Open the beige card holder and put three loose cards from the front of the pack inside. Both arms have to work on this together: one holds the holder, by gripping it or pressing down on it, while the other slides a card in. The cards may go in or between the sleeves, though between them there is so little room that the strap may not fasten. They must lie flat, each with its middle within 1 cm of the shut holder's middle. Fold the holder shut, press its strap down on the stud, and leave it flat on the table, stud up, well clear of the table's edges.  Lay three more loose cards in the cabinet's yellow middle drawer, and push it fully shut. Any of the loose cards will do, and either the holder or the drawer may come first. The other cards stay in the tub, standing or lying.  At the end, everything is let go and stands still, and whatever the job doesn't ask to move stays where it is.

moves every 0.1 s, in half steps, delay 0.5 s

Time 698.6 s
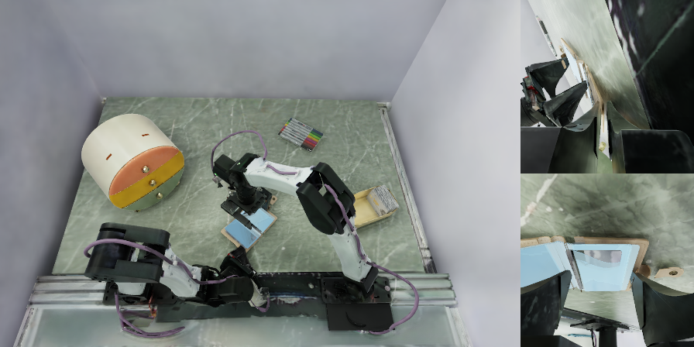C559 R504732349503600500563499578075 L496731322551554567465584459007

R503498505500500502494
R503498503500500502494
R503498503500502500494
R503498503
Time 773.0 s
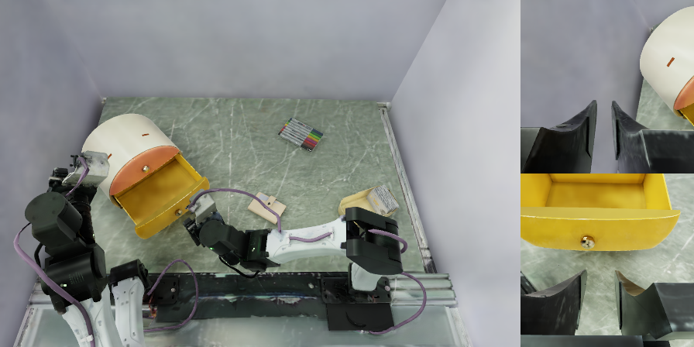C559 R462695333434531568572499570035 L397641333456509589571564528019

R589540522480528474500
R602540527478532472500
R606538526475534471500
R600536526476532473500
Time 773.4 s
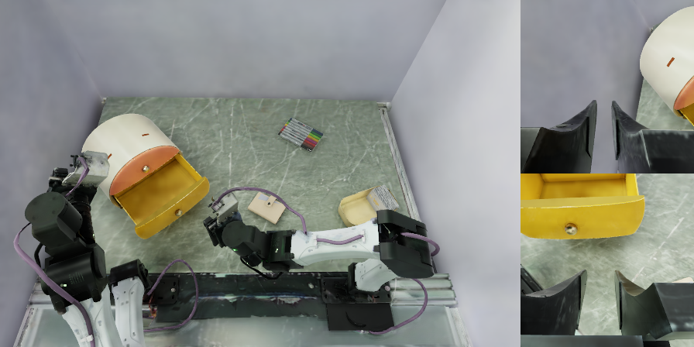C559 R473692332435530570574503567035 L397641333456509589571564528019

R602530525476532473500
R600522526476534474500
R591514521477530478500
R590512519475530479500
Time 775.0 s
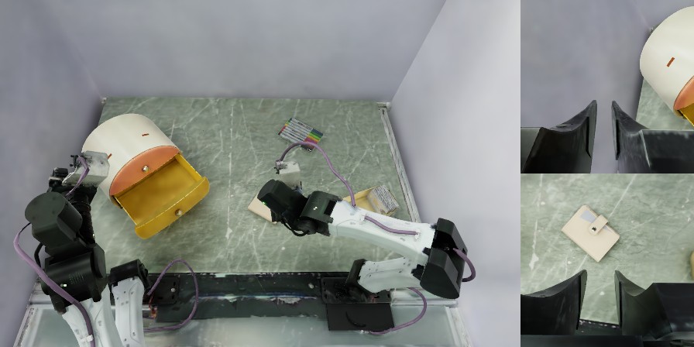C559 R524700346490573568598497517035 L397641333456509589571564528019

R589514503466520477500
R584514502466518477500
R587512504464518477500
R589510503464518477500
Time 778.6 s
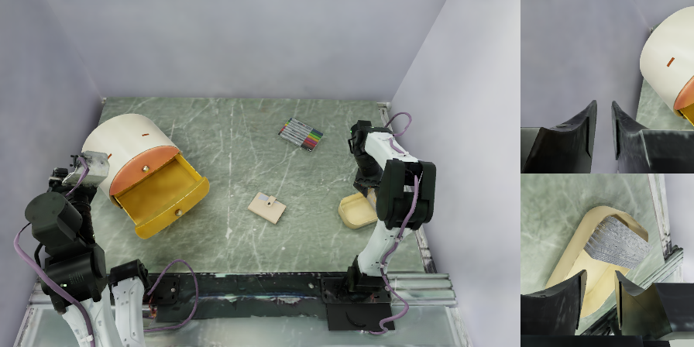C559 R599719365549587493577454456035 L397641333456509589571564528019

R502496489494500499500
R501498494
hold
hold
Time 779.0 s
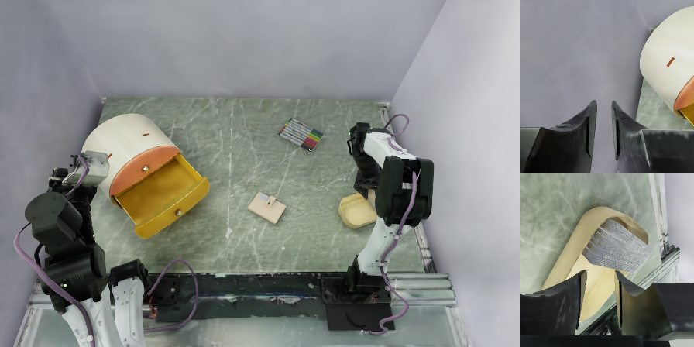C559 R600721364550586489576450459035 L397641333456509589571564528019

hold
hold
R499500504
R499500504
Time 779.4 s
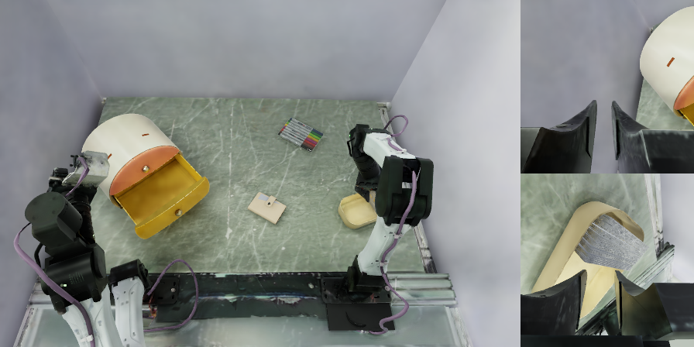C559 R601721362552585487576448461035 L397641333456509589571564528019

R499500504
hold
R499500504
hold
R502500508
R504500511
R503500512
R501498512
R499496513
R498494511
R498494511
R500496508
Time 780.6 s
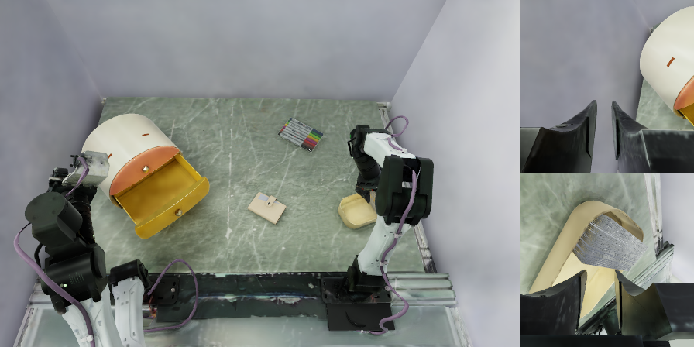C559 R601721361551585485576447462035 L397641333456509589571564528019

R499498504
hold
hold
R498502502
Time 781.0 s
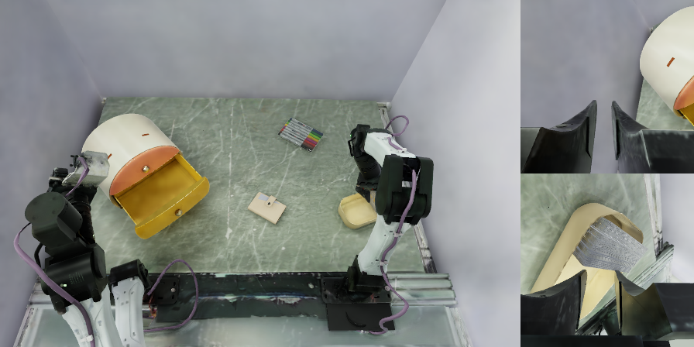C559 R602721362551585485576447461035 L397641333456509589571564528019

R498506500498500500500
R498508500
R498512500
R498514498496500501500
R498514498494500501500
R498512498
R498512498
R498512498
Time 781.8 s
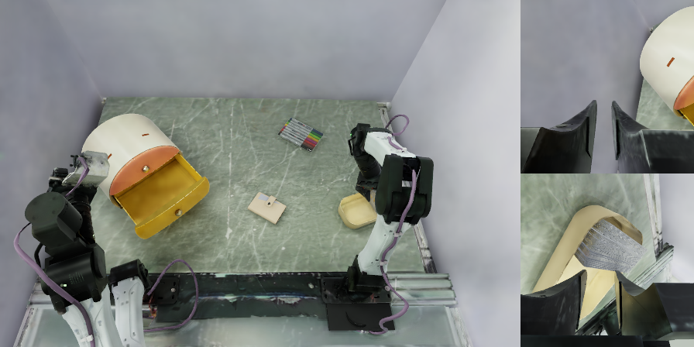C559 R602721363551585486576447461035 L397641333456509589571564528019

R498512498
R498510498
R497510497
R497510495
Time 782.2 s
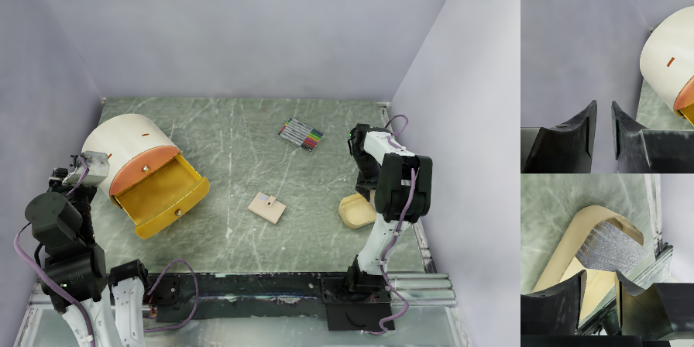C559 R602721363551584484576447462035 L397641333456509589571564528019

R497510495
R497510495
R497508495
R497508495
R497508495
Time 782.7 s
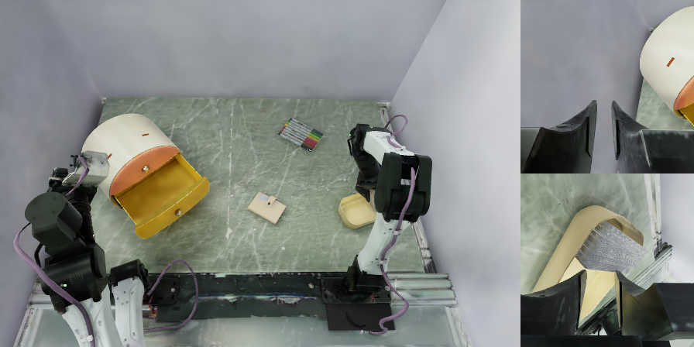C559 R602721363552584484576446463035 L397641333456509589571564528019

R497510495
R492508493
R488508492
R486508491
R483508489
R479510488
R477510489
R477504489
R477500489
R481496490
R482490492
R484492493
R487492495
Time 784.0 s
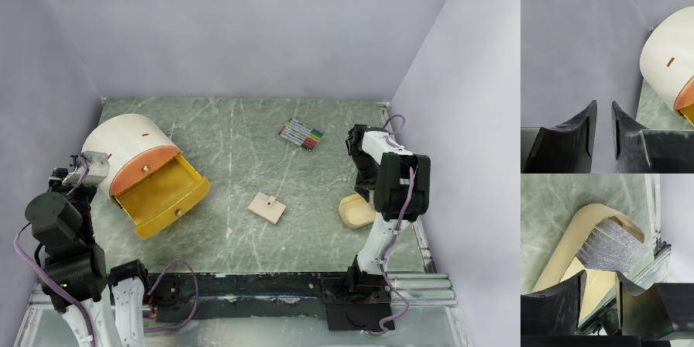C559 R601721362552583483576445464036 L397641333456509589571564528019

R489492494
R489492496
R489492496
R489492496
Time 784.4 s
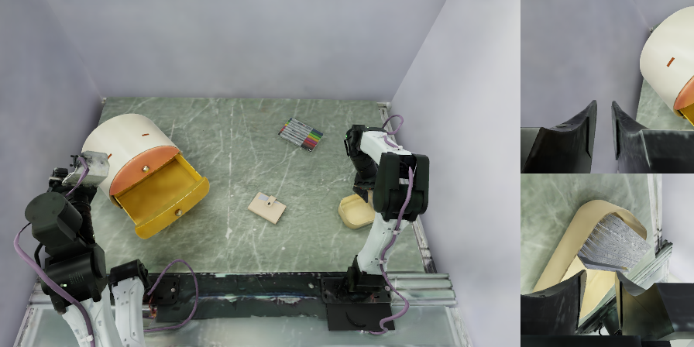C559 R600721362552583483575445464036 L397641333456509589571564528019

R491492496
R493492497
R498492500
R500492500
R502492502
R502492502
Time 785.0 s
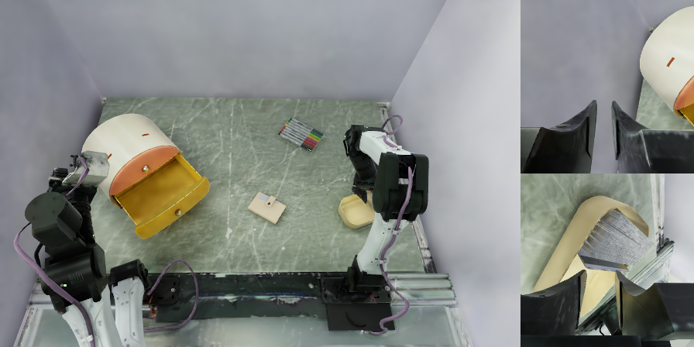C559 R599722361551584482576446464036 L397641333456509589571564528019

R504492501
R504494501
R504498501
R504498499
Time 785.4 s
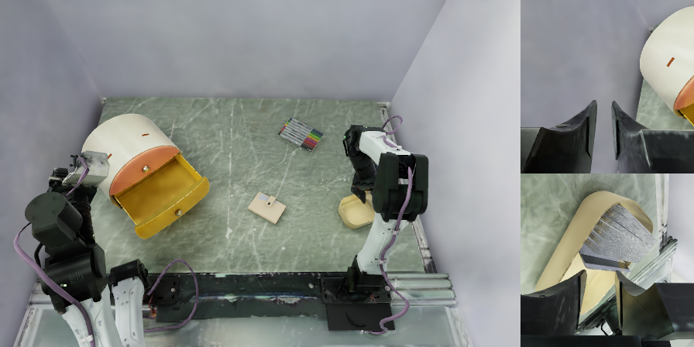C559 R598722361550585482576447463036 L397641333456509589571564528019

R504498499
R504498499
R504498499
R504498499
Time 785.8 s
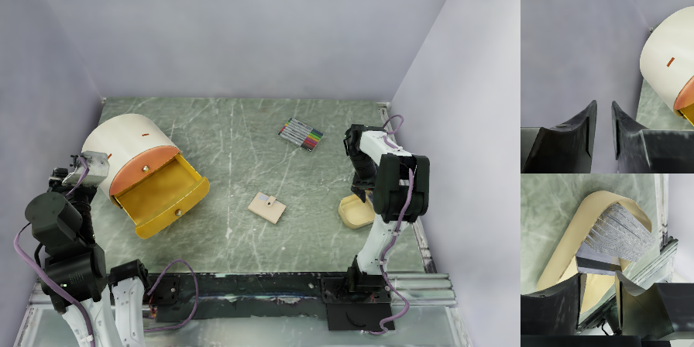C559 R598721361550585483576448462036 L397641333456509589571564528019

R504498499
R504500499
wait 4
R507500503502498500500
R513500503506498499500
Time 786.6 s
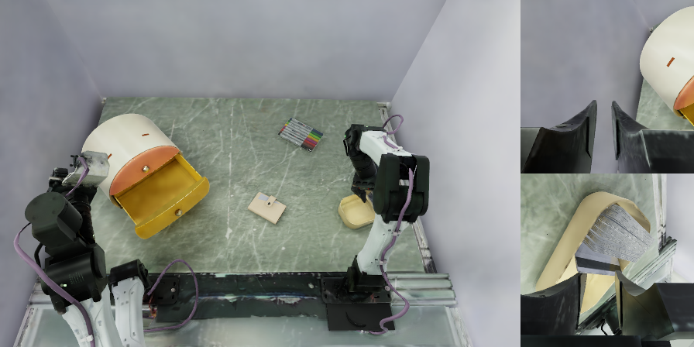C559 R598721361551585483576447462036 L397641333456509589571564528019

R515500505506500499500
R518502506506500499500
R520504508
R522506506
R522504506
R515504503
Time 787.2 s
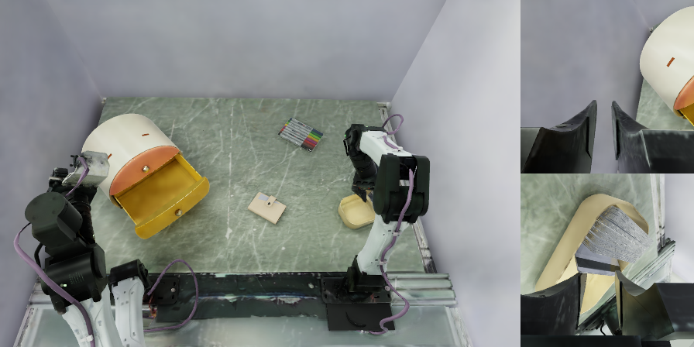C559 R598720362551584485576447462036 L397641333456509589571564528019

R511504504
R507504505
R507504503
R507504503
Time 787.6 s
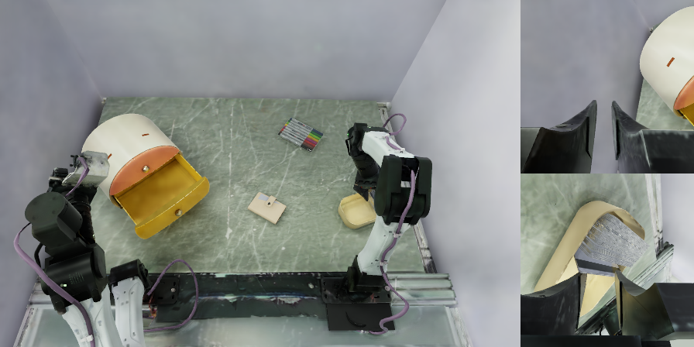C559 R600720363552585486576447462036 L397641333456509589571564528019

R507506503
R507504503
R504504501
R502504502
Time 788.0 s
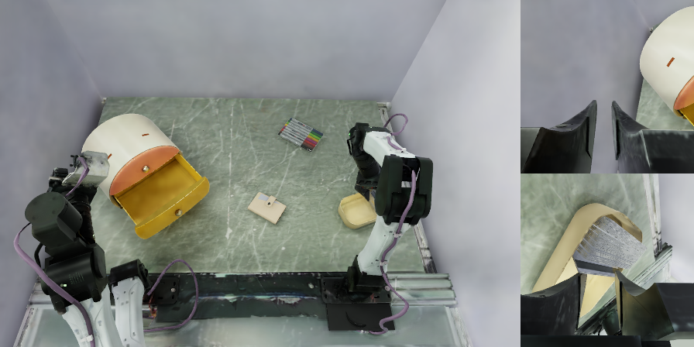C559 R601720363552584486576447462036 L397641333456509589571564528019

hold
hold
hold
hold
R500506498
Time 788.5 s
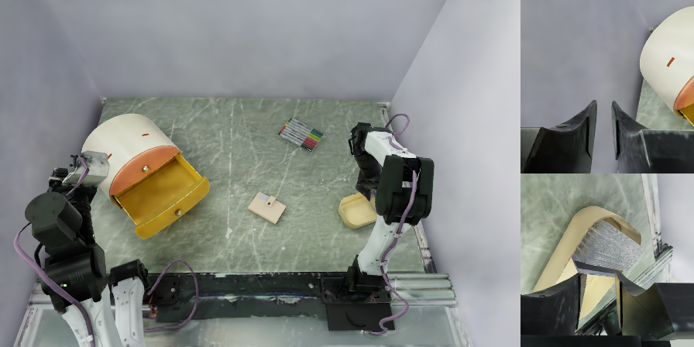C559 R602720363552585487576448461036 L397641333456509589571564528019

R500510498496500501500
R500512498
R499514496494500501500
R499514496494500501500
R499514496494500501500
R499512496
R497512497
R497510497
R497510497
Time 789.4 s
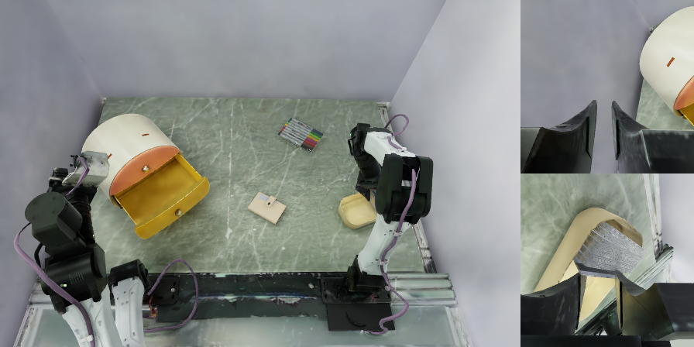C559 R602721363552584486576447462036 L397641333456509589571564528019

R497510497
R497510497
R497510497
R495510497
R495510497
R494510499
R493510497
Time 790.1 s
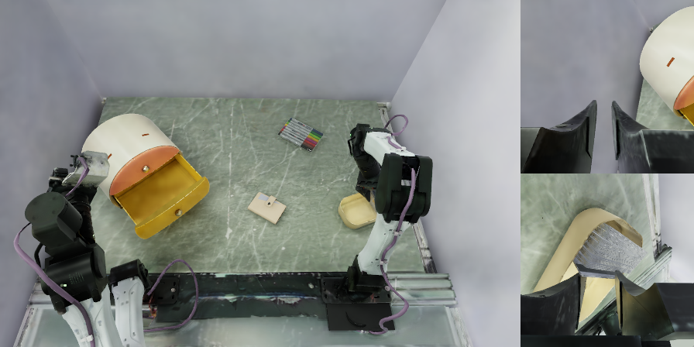C559 R602721363552584485576446463036 L397641333456509589571564528019

R493508497
R493508497
R493508497
R489508496
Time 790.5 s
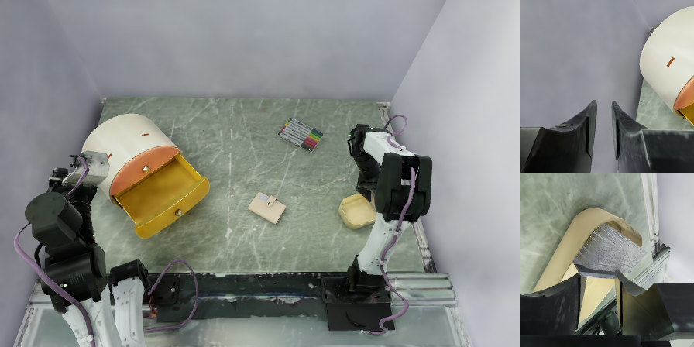C559 R603722363553583485575445464036 L397641333456509589571564528019

R485508497
R481508496
R478508494
R476508493
R472508492499504504500
R472504492499504506500
R470498492499504506500
R472494494501504506500
R474490495502504508500
R479490496501502506500
R481490498503502505500
R482490500503502505500
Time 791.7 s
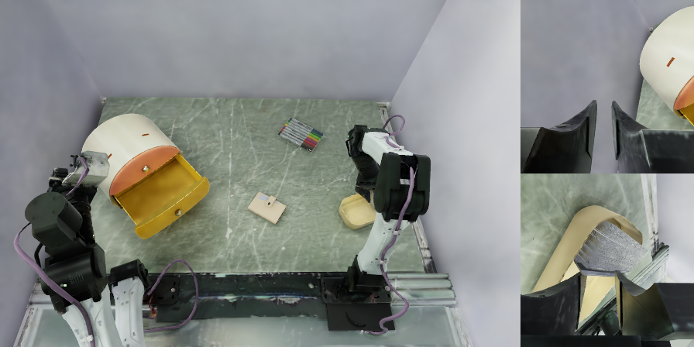C559 R602722362554583484575444464036 L397641333456509589571564528019

R484490499503502505500
R484490499503502505500
R484490499503502505500
R486490501503502505500
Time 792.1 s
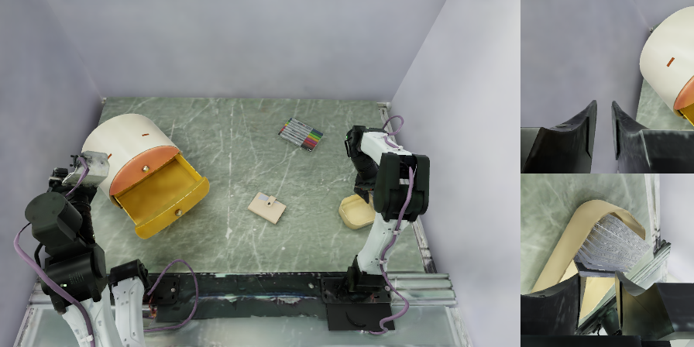C559 R601722361553583483575444464036 L397641333456509589571564528019

R491490504
R495490507
R500490508506500499500
R504490507505498497500
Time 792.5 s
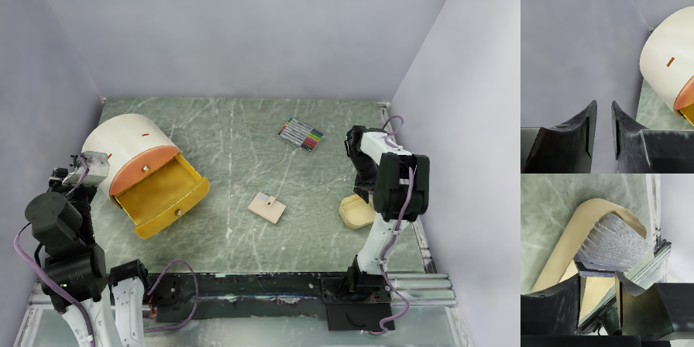C559 R600722361553583482575445464036 L397641333456509589571564528019

R505490505503498495500
R505490505
R505492505
R507494503
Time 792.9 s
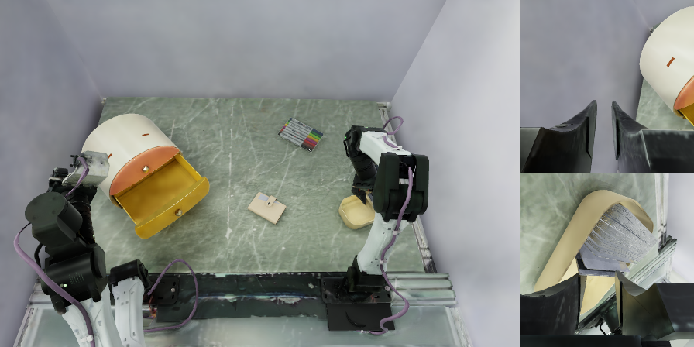C559 R598722360550585481576447463036 L397641333456509589571564528019

R506496499
R506496499
R506498499
R504498499
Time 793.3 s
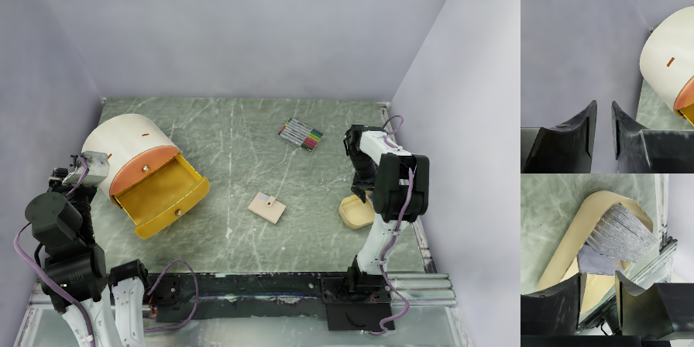C559 R598721361550585482576448462036 L397641333456509589571564528019

hold
hold
hold
hold
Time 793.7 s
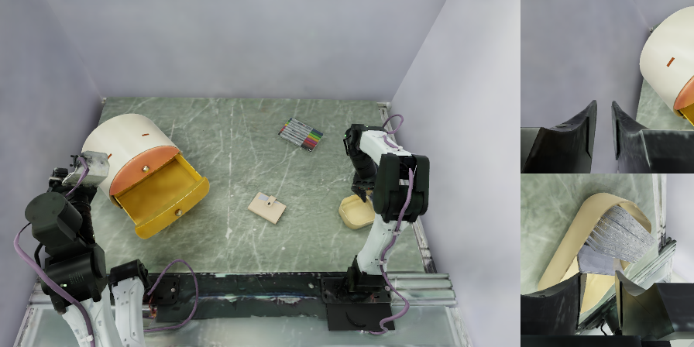C559 R598721362551585483576447462036 L397641333456509589571564528019

R504502501
R511504502
R515504505
R518506506
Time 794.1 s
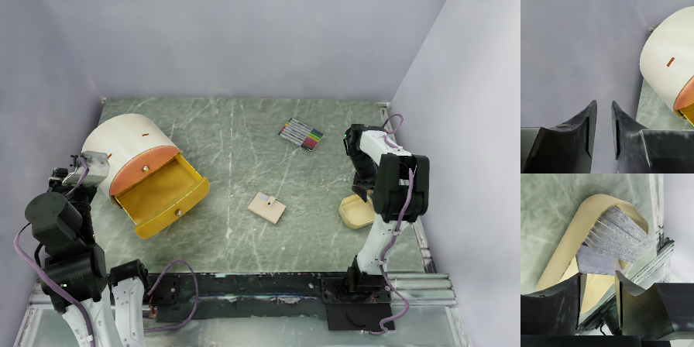C559 R599720362552584483576446463036 L397641333456509589571564528019

R516506507
R513508505
R511510504
R509510504
R509510504
R507510505
R505508503
R500508502
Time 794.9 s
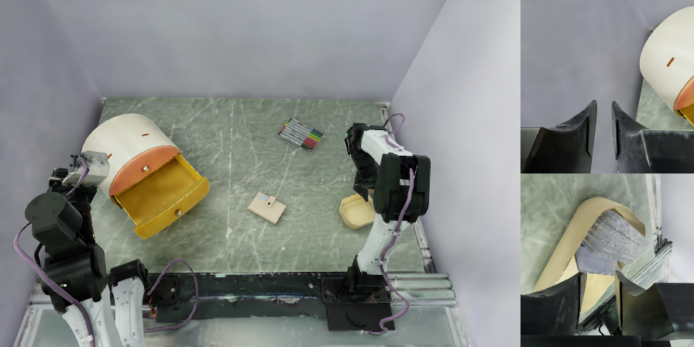C559 R600720362552584483576446463036 L397641333456509589571564528019

R500508500
R500506500
hold
hold
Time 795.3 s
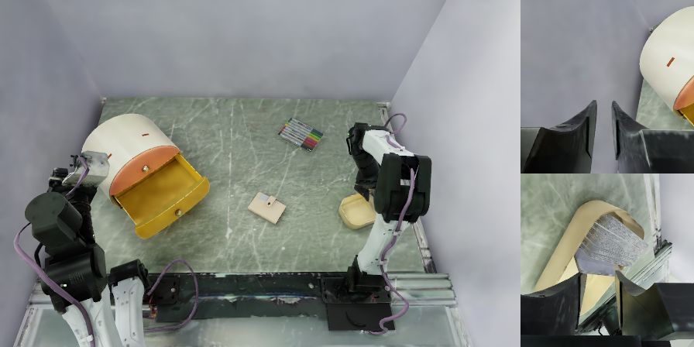C559 R601720362552584484576446463036 L397641333456509589571564528019

hold
hold
R498500498499484506482
R497504497498468511482
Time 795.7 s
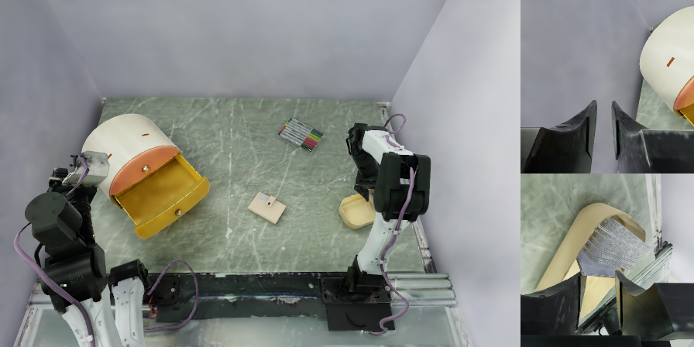C559 R601721363551584483576446463036 L397641333456509589571564528019

R494506493497454515487
R489508488496448517500
R486506491496444521500
R482508494497442523500
R482508494497440525500
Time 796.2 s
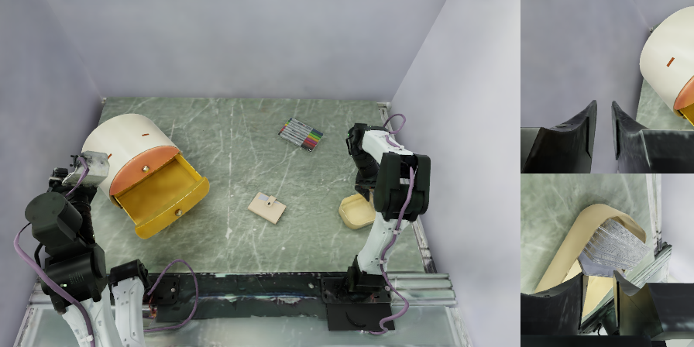C559 R601721363552584484577446466025 L397641333456509589571564528019

R481510496497440525500
R481510496495438526500
R479512498495438526500
R479514496495438526500
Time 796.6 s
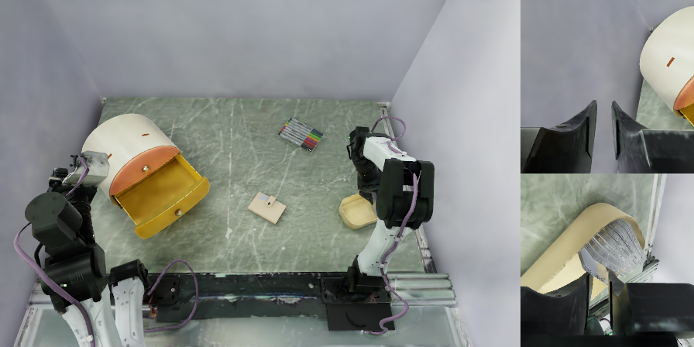C559 R602722361550586492585450486018 L397641333456509589571564528019

R480514494497438525500
R483510496498454521500
R484508499501470516500
R484506503503482512500
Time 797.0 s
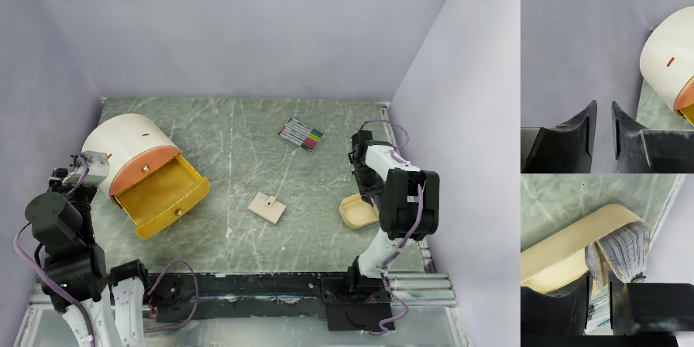C559 R601722360544590501590456508018 L397641333456509589571564528019

R484508499503490512500
R485508495502494510500
R485508495504496509500
R487506495504498507500
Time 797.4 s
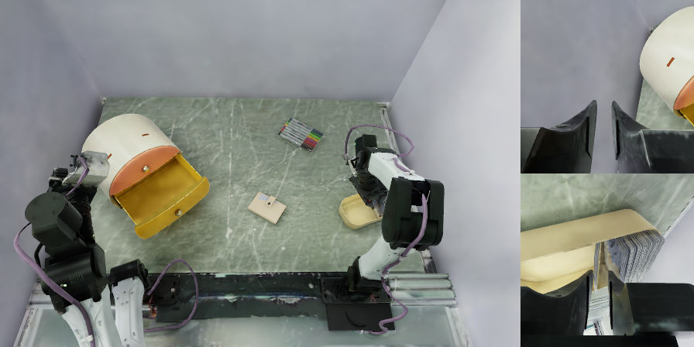C559 R600723359534594508587465535018 L397641333456509589571564528019

R491502498503498505500
R494500501
hold
hold
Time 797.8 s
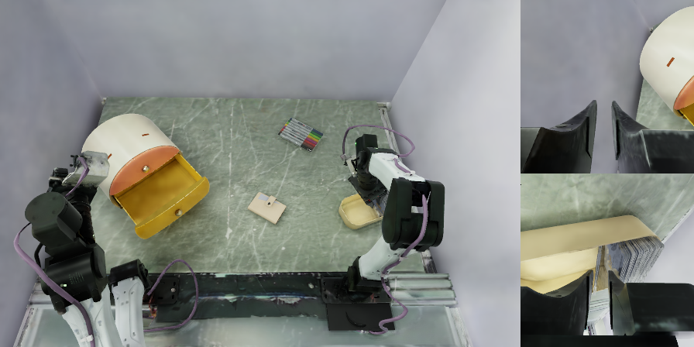C559 R599724360532594509586467540018 L397641333456509589571564528019

hold
hold
hold
R500500500500500498492
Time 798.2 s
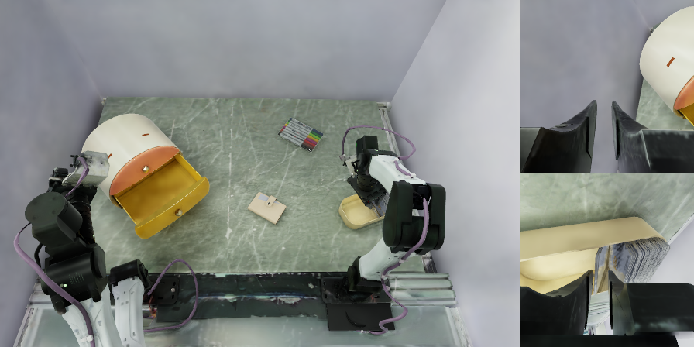C559 R598724360529595511586469540018 L397641333456509589571564528019

R502500500500500498492
R502500500500502498489
R504500499500502500491
R502500500500502500493
R498502498
R493506497
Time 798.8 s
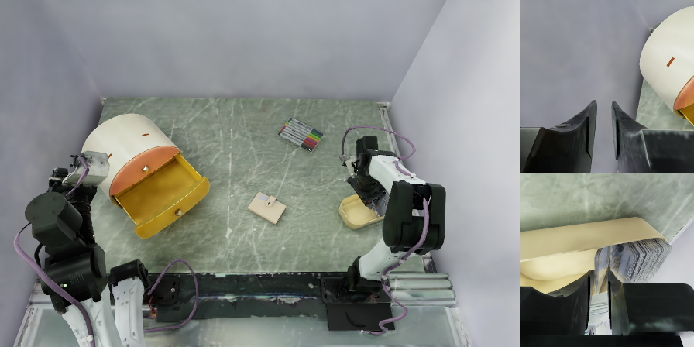C559 R598724359529595511586469540014 L397641333456509589571564528019

R493506497
R493506497
R493506497
R493506497
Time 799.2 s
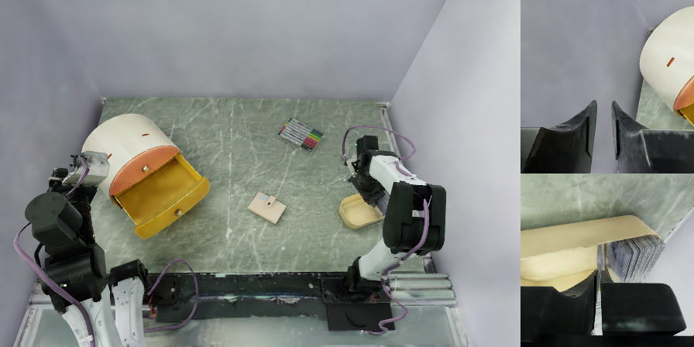C559 R599723360531594512586467539003 L397641333456509589571564528019

R493506497
R493506497
R487486497
R480468494
R479440496
R484414499
R484388501505500495498
R480374502509502494498
R458390495510504500498
R441410490510508506498
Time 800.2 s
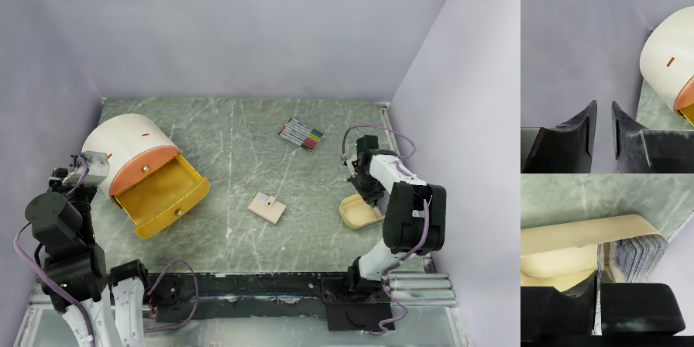C559 R597723359528596510587471539003 L397641333456509589571564528019

R427432485509510512498
R448448489508510509498
R447448493512510510498
R442444498514512509498
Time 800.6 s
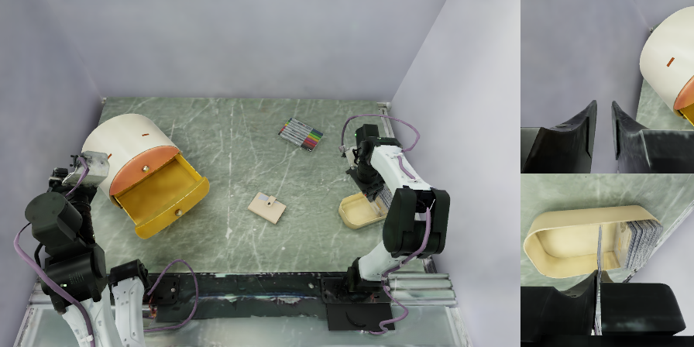C559 R592711359523597510589475539003 L397641333456509589571564528019

R427438501517512513498
R444444504518510508498
R445444502517512511498
R443444500517512513498
